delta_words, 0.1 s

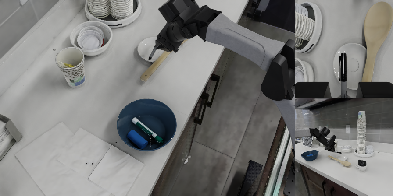R 34 794 744, -28 75 60, 77 55 -33, 7. Camera 895, 0 83 56, 100 0 0

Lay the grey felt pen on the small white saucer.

R left 6 down 14 away 20 tipaway 0 close 7
